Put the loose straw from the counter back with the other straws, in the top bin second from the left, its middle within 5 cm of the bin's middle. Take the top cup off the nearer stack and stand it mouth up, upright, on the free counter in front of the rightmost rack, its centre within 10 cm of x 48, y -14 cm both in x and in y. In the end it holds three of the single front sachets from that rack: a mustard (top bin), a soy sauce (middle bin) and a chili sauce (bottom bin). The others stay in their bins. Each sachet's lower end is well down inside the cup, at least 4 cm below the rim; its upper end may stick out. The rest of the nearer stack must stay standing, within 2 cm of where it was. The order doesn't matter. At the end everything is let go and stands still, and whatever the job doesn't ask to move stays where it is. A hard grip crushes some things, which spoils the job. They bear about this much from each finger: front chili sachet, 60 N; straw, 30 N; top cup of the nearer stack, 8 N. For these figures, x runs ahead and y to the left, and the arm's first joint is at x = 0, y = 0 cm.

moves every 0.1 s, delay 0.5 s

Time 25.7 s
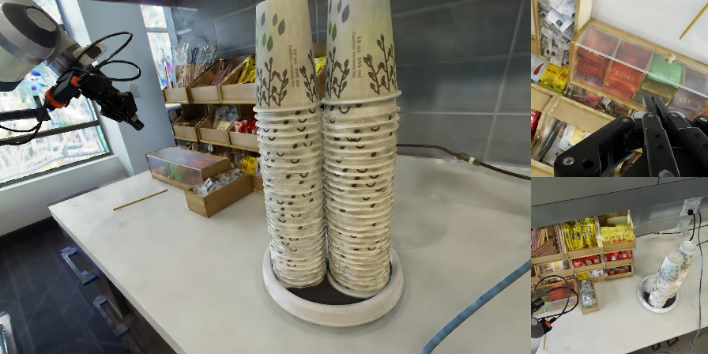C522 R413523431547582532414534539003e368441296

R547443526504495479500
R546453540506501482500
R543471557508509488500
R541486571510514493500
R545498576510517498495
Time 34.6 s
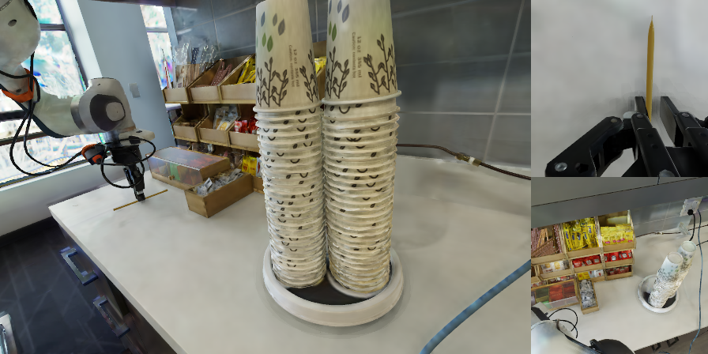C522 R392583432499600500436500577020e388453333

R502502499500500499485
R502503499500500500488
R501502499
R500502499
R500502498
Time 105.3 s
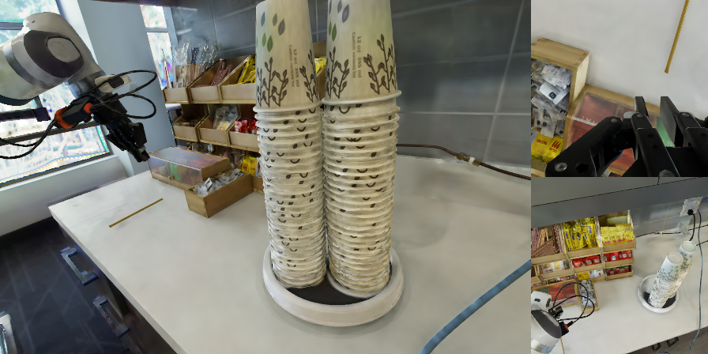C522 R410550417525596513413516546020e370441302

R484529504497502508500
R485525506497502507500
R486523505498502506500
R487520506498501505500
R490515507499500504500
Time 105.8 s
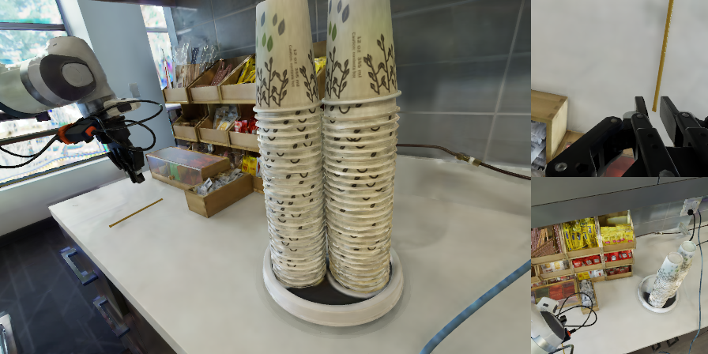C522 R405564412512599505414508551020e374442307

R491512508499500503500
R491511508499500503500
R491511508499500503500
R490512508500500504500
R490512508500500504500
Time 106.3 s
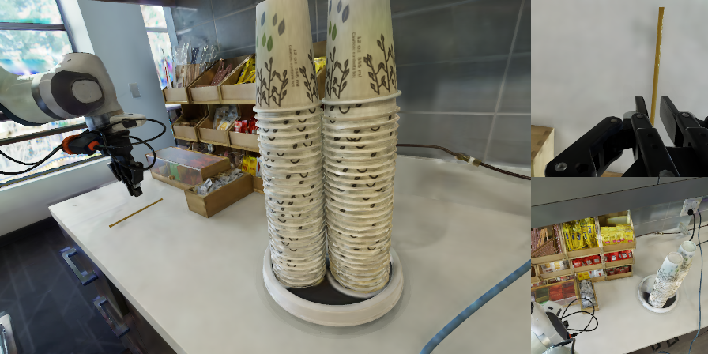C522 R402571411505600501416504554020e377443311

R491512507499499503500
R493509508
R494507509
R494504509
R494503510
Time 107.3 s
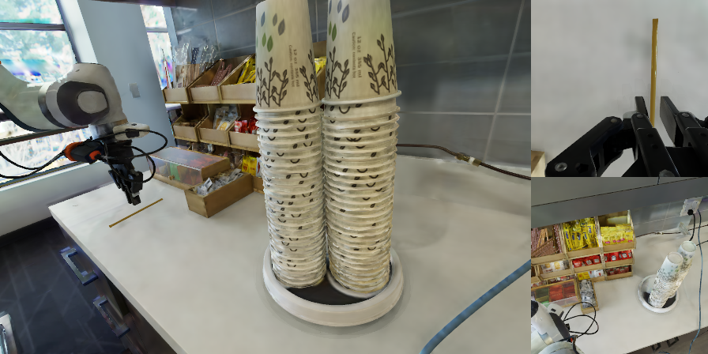C522 R400575410501600499418501557020e379444314

R501500503
hold
hold
R501499498
R501499497
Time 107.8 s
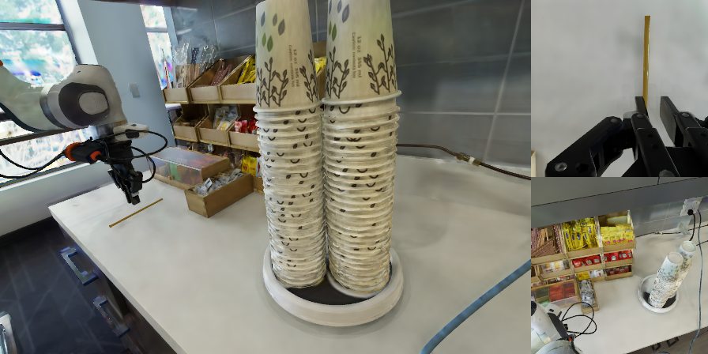C522 R399576412500600500417500556020e380444316

R501499497
R501499497
R501499497
R501499497
R500499498
R501506497
R502511496
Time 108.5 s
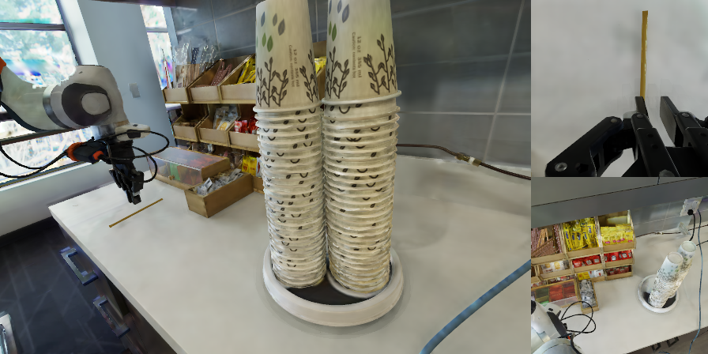C522 R399576413500600500416500555020e380445317

R502512497
R501514499
R501515501
R500515502
R500513503
R501511503502503500500
R501510503502503500500
R501510503502503500500
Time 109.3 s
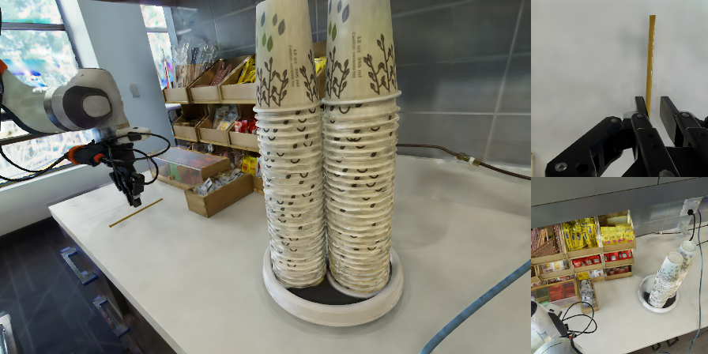C522 R399578411500600498416501554020e381445317

R501510502
R501510502
R501510502
R501508502
R501507502
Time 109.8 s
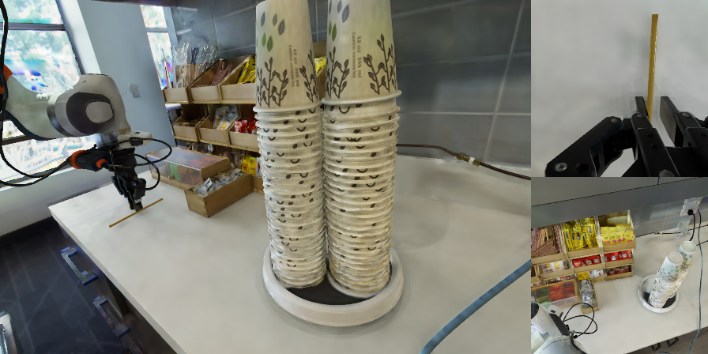C522 R399581411500600498416501554020e382446319

R501505502501502500487
R501505502501502500487
R501504503501502500490
R501504503
R501504502
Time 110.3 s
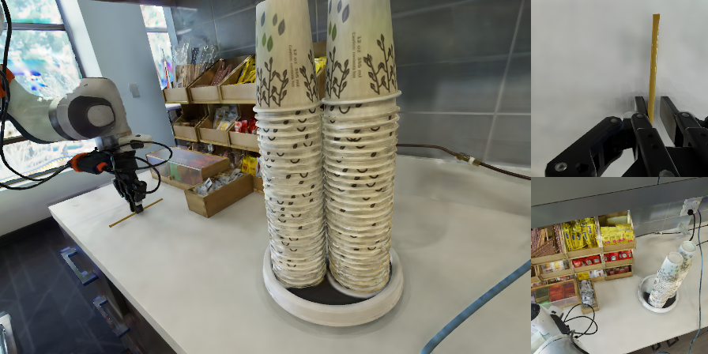C522 R399583411500600499416500554020e383446320

R501503501
R501502501
hold
hold
hold
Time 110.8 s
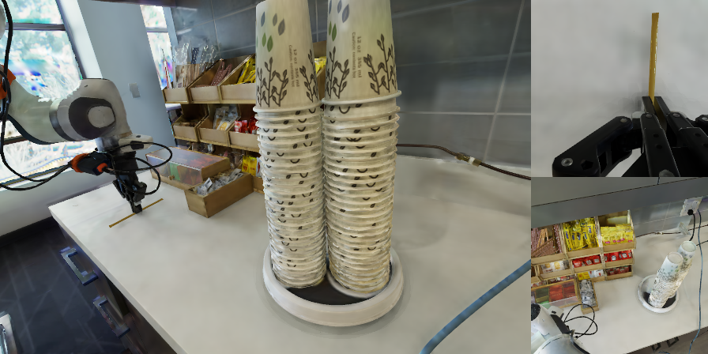C522 R399584412500600499416500555007e383446320

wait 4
R500495499
R500489499
R501480500502498498500
R502472501504497496500
R504465502508494494500
R504462501510492492500
R502467497509492492500
R500472495507493493500
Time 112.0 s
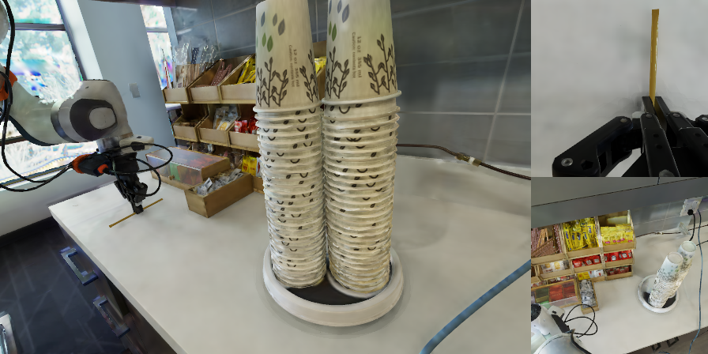C522 R399584412500600500417500556007e383446319

R498481494505494495500
R497487495503495497500
R497492495501496498500
R497493496501497499500
R497494497
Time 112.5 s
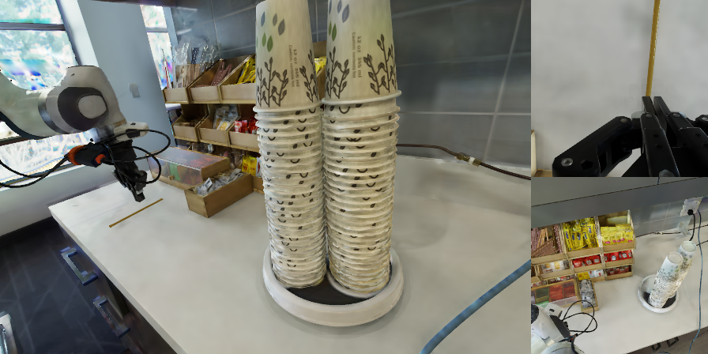C522 R402574415507599510414501552007e379444314

R497493497
R497494497
R496495498
R496497499
R497499499
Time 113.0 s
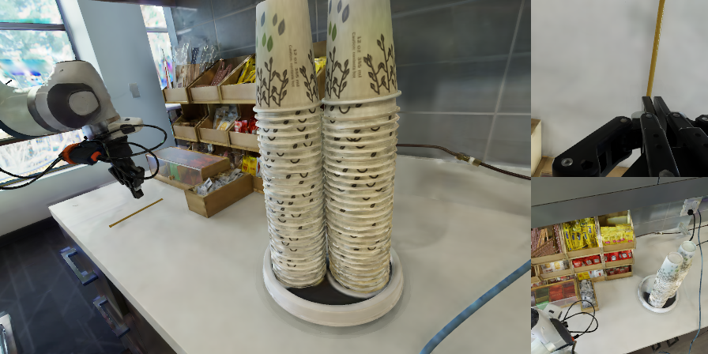C522 R402573414509599512413502550007e376443311

hold
hold
hold
hold
hold
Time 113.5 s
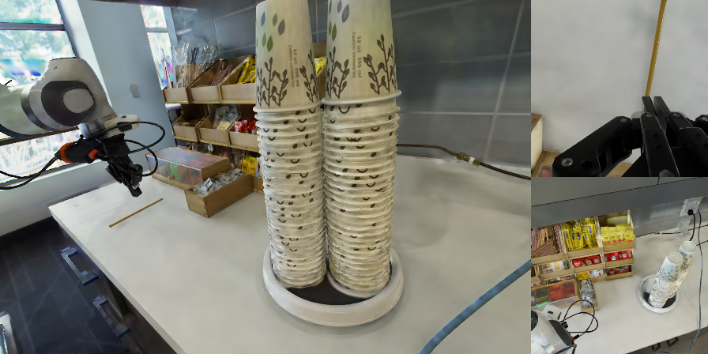C522 R402571413510599513412502548007e375442309

R499507500497502502513
R497513499494504504513
R495521498491506507510
R495524501490507508500
R496522504491507507500
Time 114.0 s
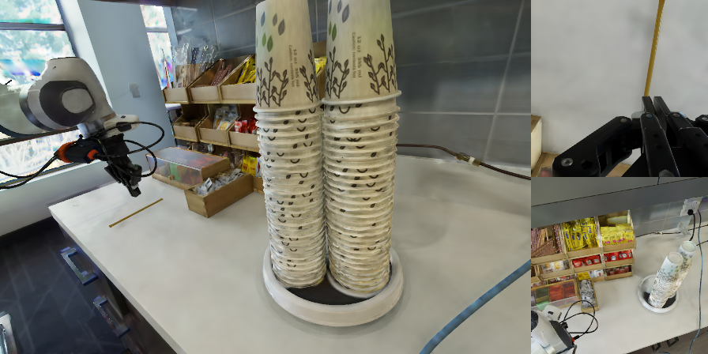C522 R401571413509599513412502548007e375442309

R499521506493506505500
R501518506495506504500
R503516506496505503500
R504512505497504502500
R505510505498503501500
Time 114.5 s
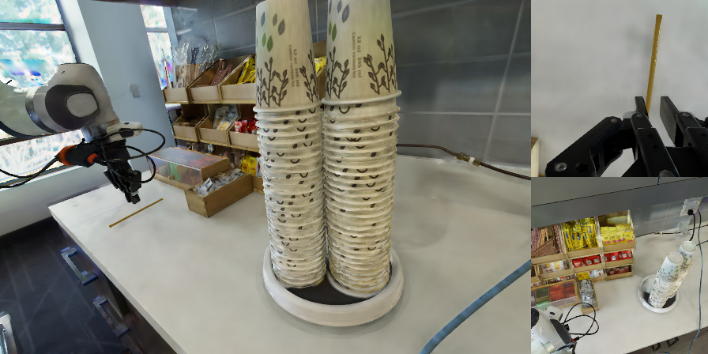C522 R399575410504600506414501551020e377443312

R505509505498503500500
R505508505498503500500
R506508505499503500500
R506508505
R507508505
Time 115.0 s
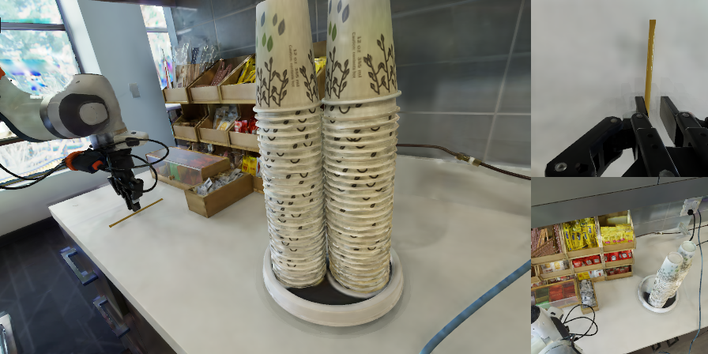C522 R398581411500600501415499553020e381445317

R507507506
R507505506
R507504507500502499485
R507504507500502499485
R507504507500502499489
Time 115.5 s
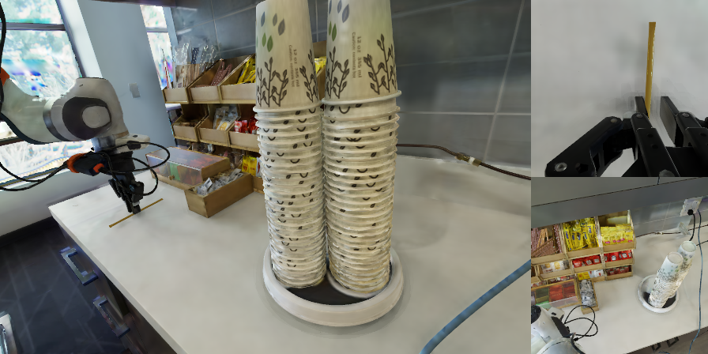C522 R397583410499600500416499554020e382445318

R507504506
R505504504
R503503501
R501503500
R500503499
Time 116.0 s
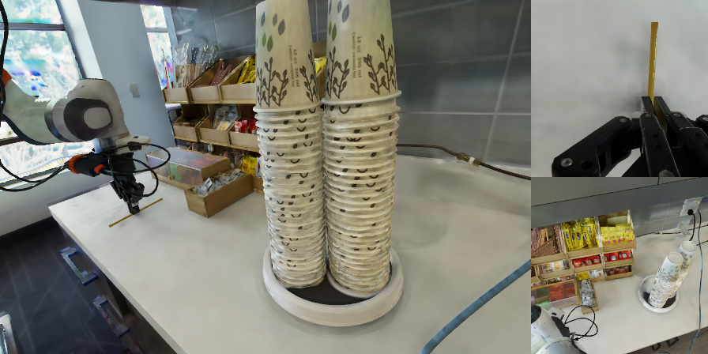C522 R398583411499600500416499555005e382446319

R500502498
R500502498
R500502498
R500501498
R500501498
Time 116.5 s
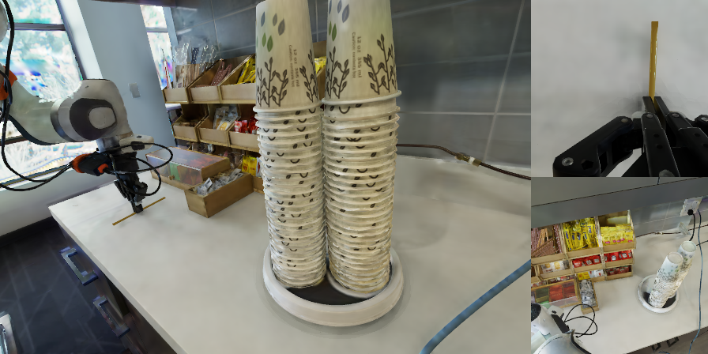C522 R399584412500600500417500555006e383446320

R500501498
R500501498
R500501498
R500501498
R500501498
R500501498
R500501498
R500501498
R500501498
R500501498
R500501498
R500496498
R500491497
R505489493
R510486489
R514484485
R516482483
R515480483
R514478484
R513477485
R513476485
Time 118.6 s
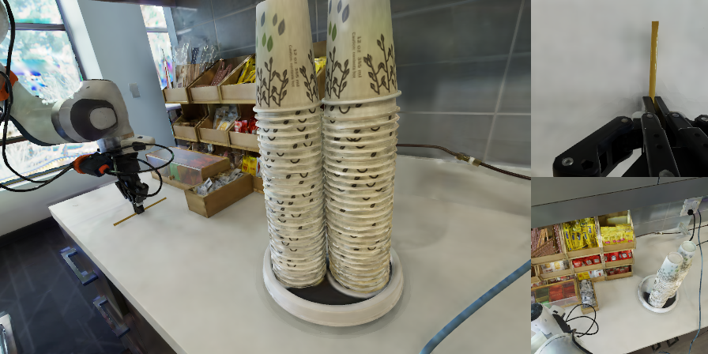C522 R402584410500600499417500556006e383446320

R513475485
R512475485
R512475486
R512476486
R512476486
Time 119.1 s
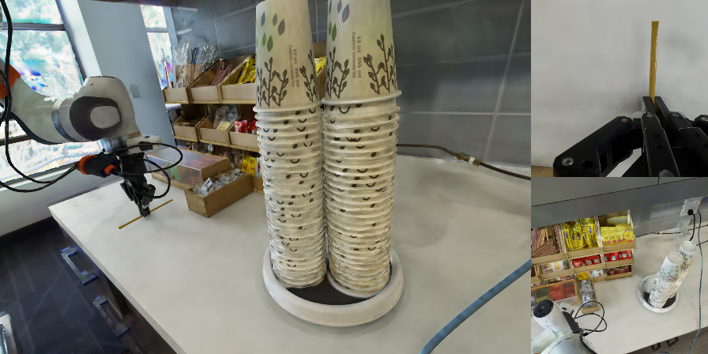C522 R409583404500600499417501556006e382445316

R512476486
R512476487
R512476487
R512476487
R512476487
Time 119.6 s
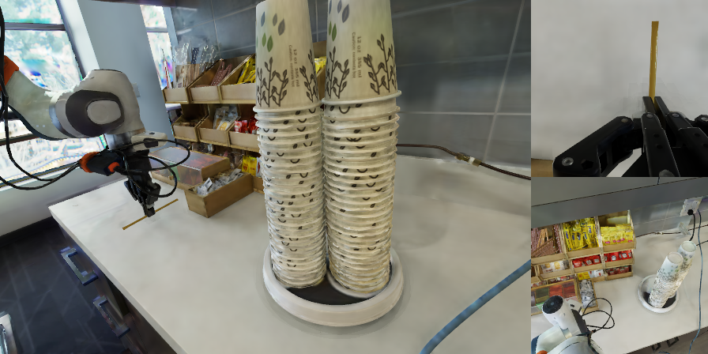C522 R416580398500600498417501556006e381443311

R512476487
R512476487
R511476487
R511477487
R512477488
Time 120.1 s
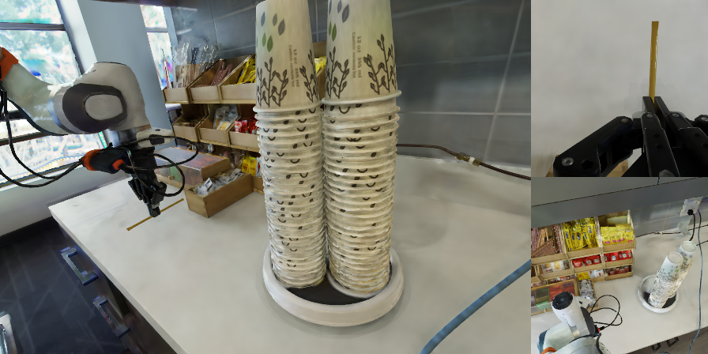C522 R422577392500600498417501556006e379442307

R512477488
R513476488
R513476489
R515477494
R516479499
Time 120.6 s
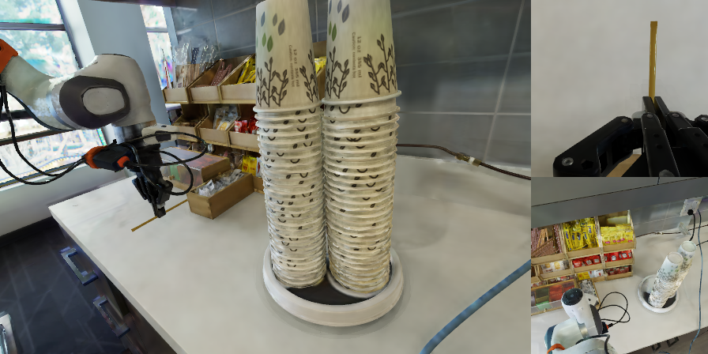C522 R428575386500600498417502556006e378442304

R516481505
R517482511
R515485514
R514490515
R510496514
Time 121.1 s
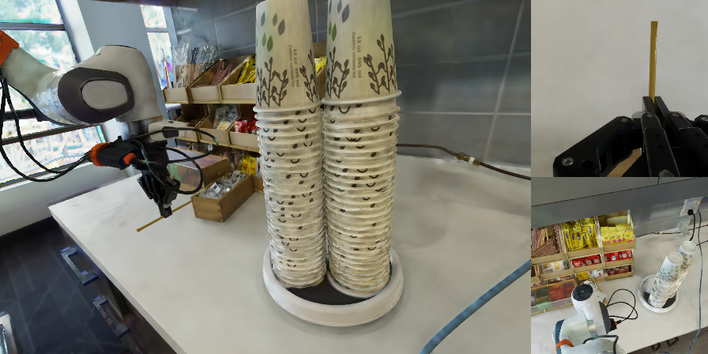C522 R435572381500600498417501556006e377442302

R508500513
R507498512
R507498512
R507497512
R507497513502498499495
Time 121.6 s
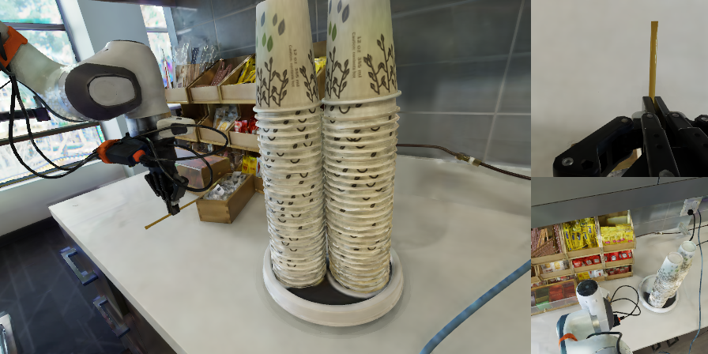C522 R439571381500600499418501557006e378442302

R507497513502498499514
R507498513
R507497513
R507494512502499499492
R507491512502499499485
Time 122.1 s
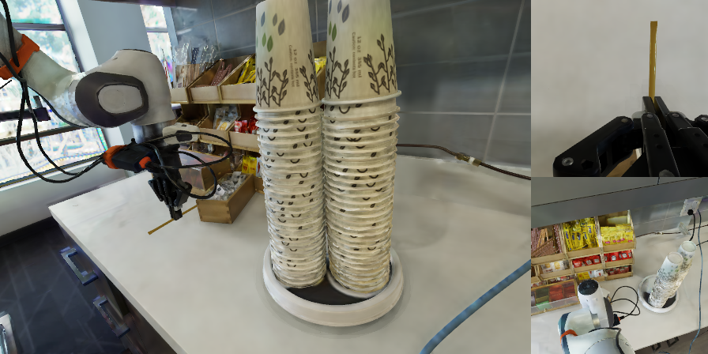C522 R440575382499600498418500557006e382442305

R506489512502499499489
R506488512502499498500
R506488511
R504490510
R501493506
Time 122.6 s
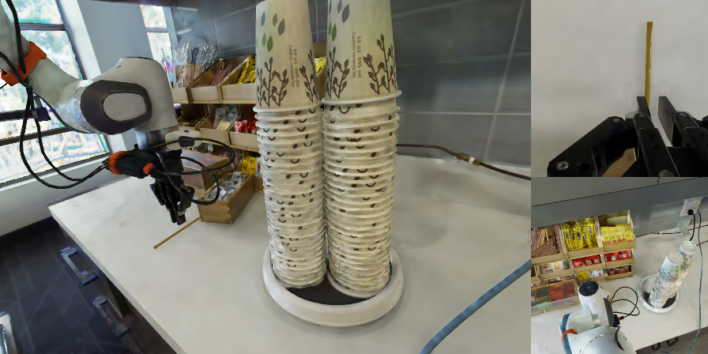C522 R440578382499600498417500556007e383443307

R499496503
R497498501
R496499500
R496499499
R497499499
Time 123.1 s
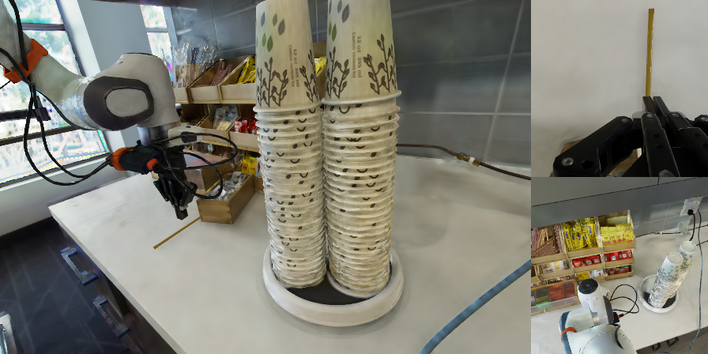C522 R442576385500600500417501556005e383443307

R498499498
R498499498
R499499498
R499499498
hold
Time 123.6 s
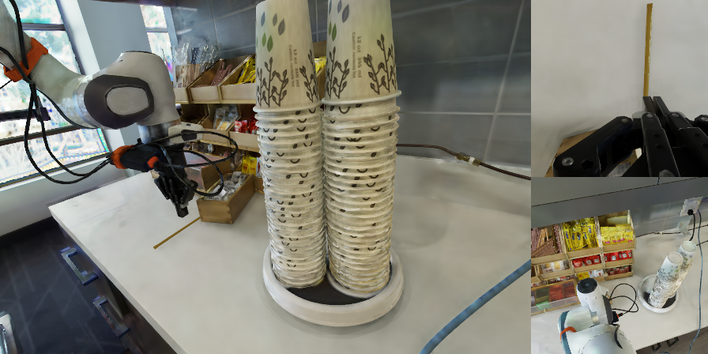C522 R442575385501600500417501555005e383443307

hold
hold
hold
hold
hold
R499507497501501500515
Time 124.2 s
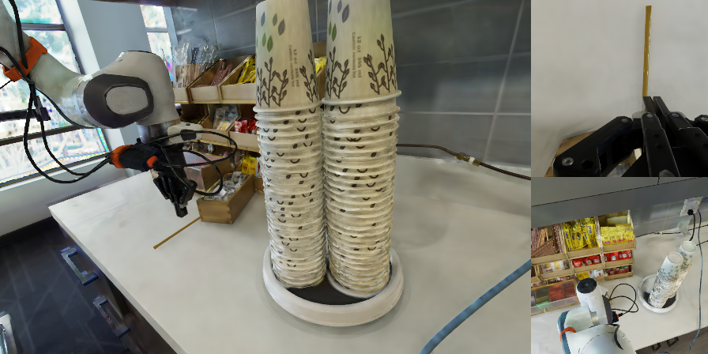C522 R442575385500600499417501555005e383443307

R498513496501501500515
R499512496501501500511
R500514499
R502515501
R503515502
R504515503
R505514504
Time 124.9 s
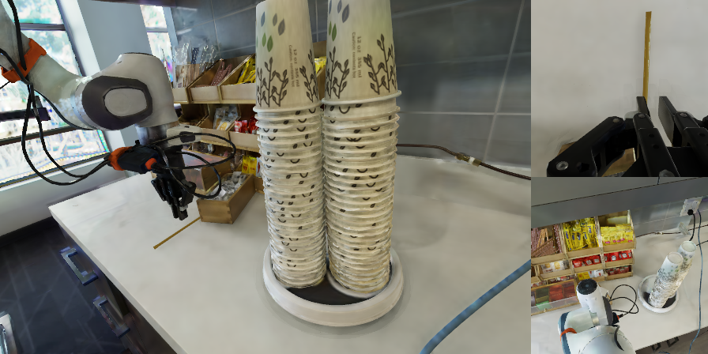C522 R440577383500600499417501555021e383443307

R505514504
R506513504
R506512504
R506512504
R506512504
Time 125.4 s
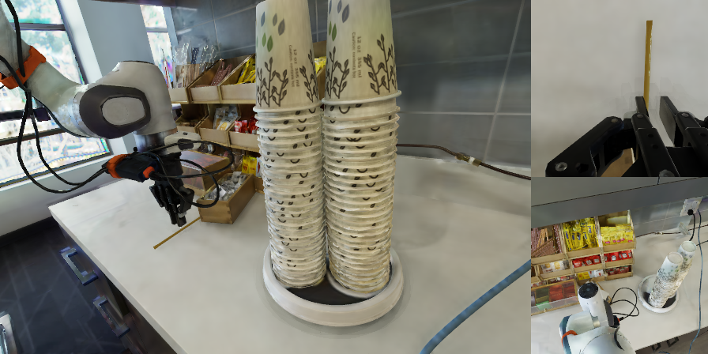C522 R439579382500600499417500555019e384443307

R506510504
R506509503
R507507503501502499486
R507506503501502499486
R507506503501502499489
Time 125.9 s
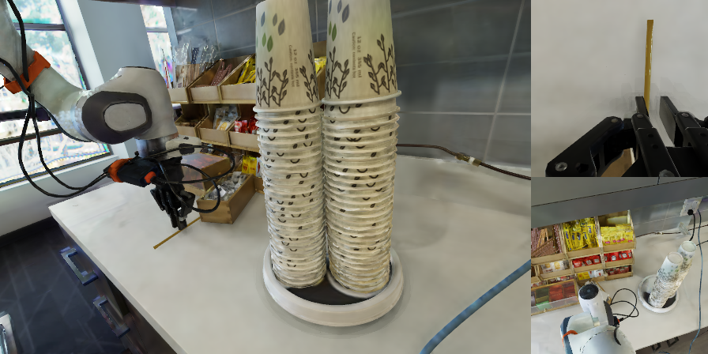C522 R439582383499600499417500555019e385443309

R507506503
R506506503
R504505502
R503505501
R502505501
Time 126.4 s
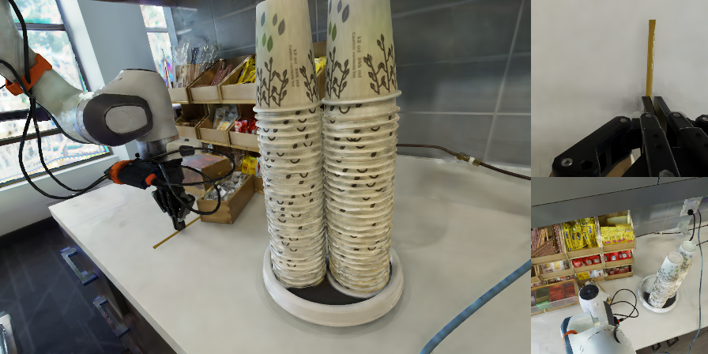C522 R439583383499600499417500556005e386444309

R501504501
R501504501
R501504500
R501504500
R501502500
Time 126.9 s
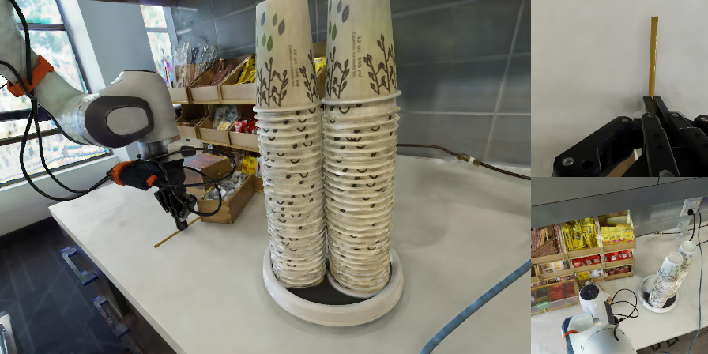C522 R441583383501600500418500557005e386444310

hold
hold
hold
R499498497
R497496494
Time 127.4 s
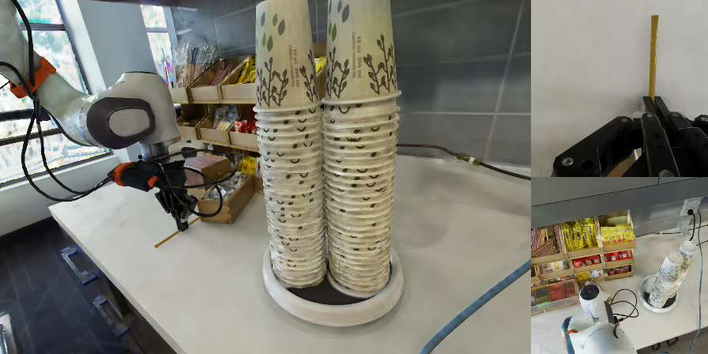C522 R441584384500600500418500557005e386444310

R493496489
R489496483
R483496480
R477496477
R470496479
R465496482
R460496487
R457496491
R456496493
R456496495
R457496495
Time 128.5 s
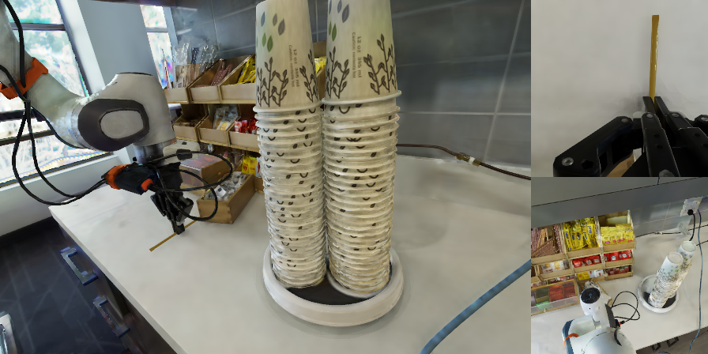C522 R438584380501600500418501557005e384443308

R458496495
R458496495
R459496495
R459496495
R459496495
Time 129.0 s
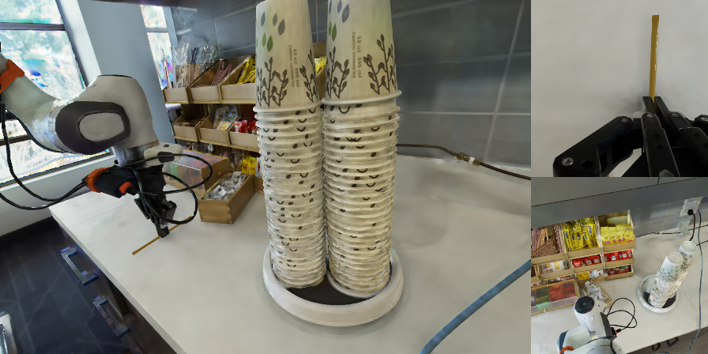C522 R428584379501600499417501556005e379442305

R459496495
R500500500500500500495
R500500500500500500514
R503500499
R502500499
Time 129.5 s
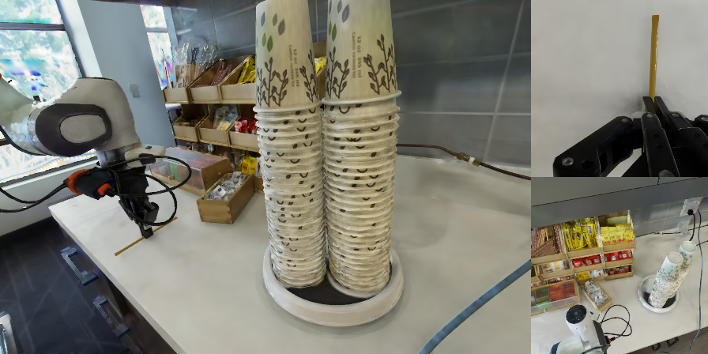C522 R419584380501600499417501556005e376442303

R505500499500500500493
R503500499500499500486
R503500499500499500488
R502497498
R502497498
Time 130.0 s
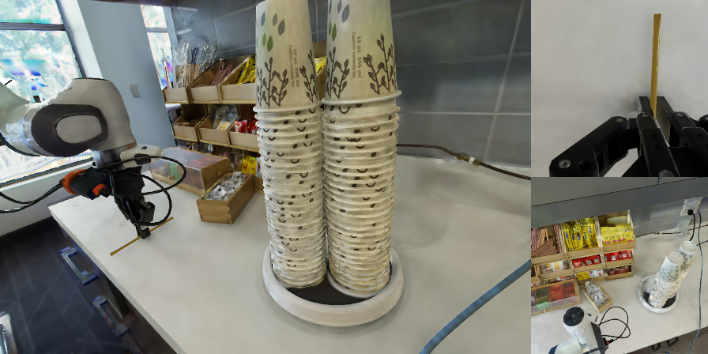C522 R418584380501600499418501557016e375442303

R501497498
R501493498
R501489498
R501486498
R501483498
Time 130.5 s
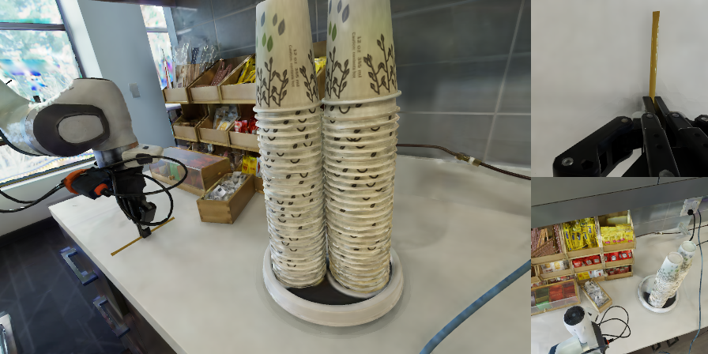C522 R418584381501600500418501557006e376442303

R500482498
R499482497
R499482496501499500494
R498482495501498499514
R498482495
R496483495
R496484494501498499493
R495484494501498499486
R495484493501498499487
